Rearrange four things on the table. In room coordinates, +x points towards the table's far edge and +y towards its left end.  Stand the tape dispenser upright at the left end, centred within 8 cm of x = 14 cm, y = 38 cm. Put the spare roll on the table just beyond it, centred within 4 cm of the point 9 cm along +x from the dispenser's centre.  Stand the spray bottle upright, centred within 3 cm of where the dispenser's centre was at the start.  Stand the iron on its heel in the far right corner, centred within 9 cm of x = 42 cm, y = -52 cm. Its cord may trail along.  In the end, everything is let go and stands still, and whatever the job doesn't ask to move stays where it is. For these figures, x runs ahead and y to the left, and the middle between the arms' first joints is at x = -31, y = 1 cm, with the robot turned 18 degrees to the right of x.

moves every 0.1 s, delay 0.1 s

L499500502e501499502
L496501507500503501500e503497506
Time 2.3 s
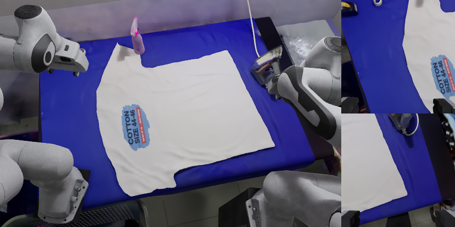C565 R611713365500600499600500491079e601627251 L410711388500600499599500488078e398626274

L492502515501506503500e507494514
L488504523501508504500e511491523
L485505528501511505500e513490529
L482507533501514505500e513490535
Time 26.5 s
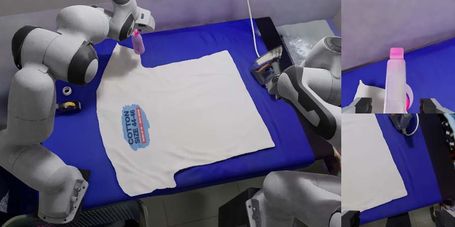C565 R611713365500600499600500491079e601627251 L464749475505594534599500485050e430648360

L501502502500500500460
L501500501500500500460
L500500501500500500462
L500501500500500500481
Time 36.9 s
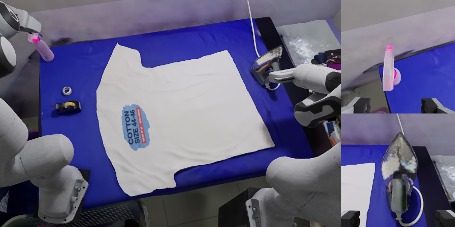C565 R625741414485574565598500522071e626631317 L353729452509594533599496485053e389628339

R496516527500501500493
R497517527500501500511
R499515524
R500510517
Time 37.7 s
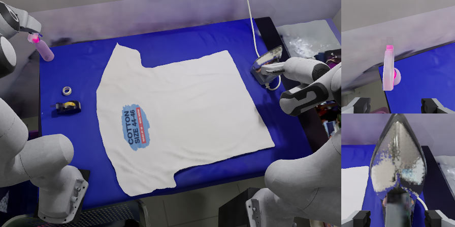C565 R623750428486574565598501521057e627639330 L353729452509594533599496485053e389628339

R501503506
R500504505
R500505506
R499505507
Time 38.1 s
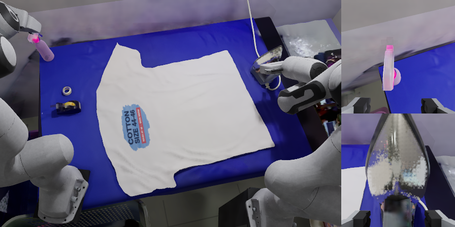C565 R622752431486574565598501521057e627641332 L353729452509594533599496485053e389628339

R500503506
R500502503500501500460e505501499
R500501501500501500460e505500498
R500501499500500500460
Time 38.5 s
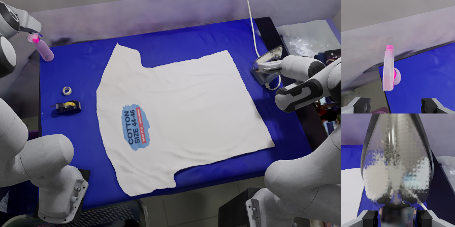C565 R622753433486574566598501520035e628642333 L353729452509594533599496485053e389628339

R501501499500500499473
R501501499500500500473
R501501499499500500473
hold
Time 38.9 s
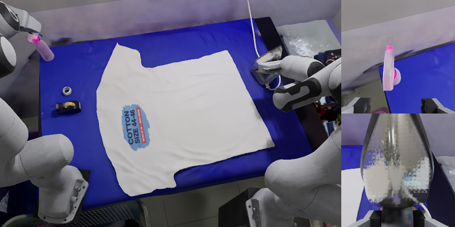C565 R622753433486574566598501520029e628642333 L353729452509594533599496485053e389628339

hold
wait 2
R500498500
R500495500
R500489502
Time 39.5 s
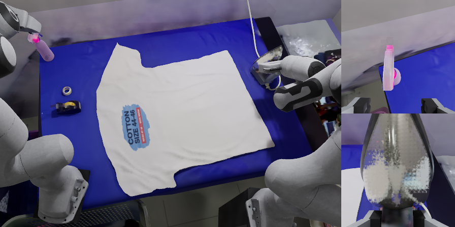C565 R622753432486574565598501520029e629642332 L353729452509594533599496485053e389628339

R501482504500501499490
R503473515498507498490
R503468525496511496490
R501465532494513495490
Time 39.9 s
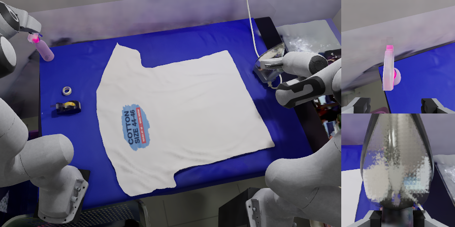C565 R624749435492578562599499514029e627639330 L353729452509594533599496485053e389628339

R502464533495514495490
R507466531495515495490
R507465532494515495490
R503465533494514495490
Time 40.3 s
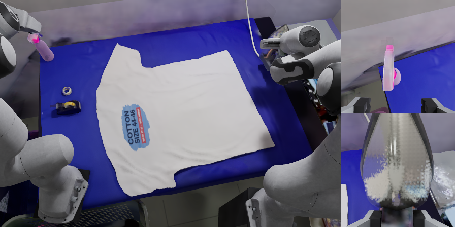C565 R625737447510584554600492495029e616635329 L353729452509594533599496485053e389628339

R504465533494514495490
R505466534495514496490
R505469534495513497490
R502471534496512497490
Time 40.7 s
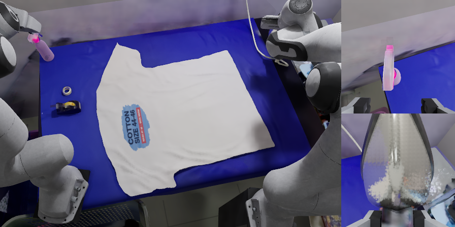C565 R627726459525588542596484476029e611637332 L353729452509594533599496485053e389628339

R501471533496512497490
R498474533497512498490
R497475534498512498490
R494479535500513496490
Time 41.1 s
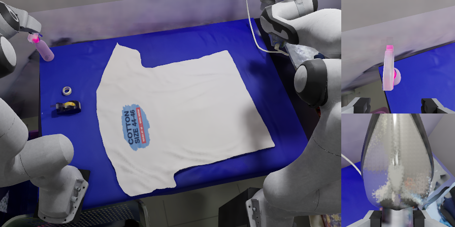C565 R627717471534589531590479461029e608644340 L353729452509594533599496485053e389628339

R490482535501513495490
R484488534505512494490
R482493531507511493490
R480501526509509492490
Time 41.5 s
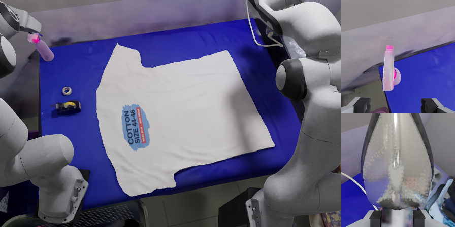C565 R621715484544586526580475446029e603658351 L353729452509594533599496485053e389628339

R478505523510508492490
R477509519511506493490
R477511517511505494490
R478511515510504495490
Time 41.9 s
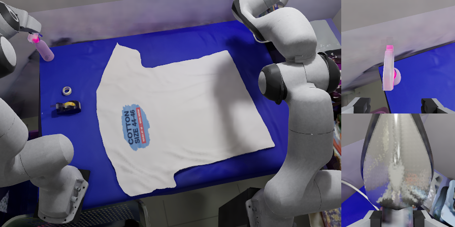C565 R612721492555578531572475435029e596669357 L353729452509594533599496485053e389628339

R478513513509502496490
R477513512509501498490
R478513511509501499490
R478514510507499501490
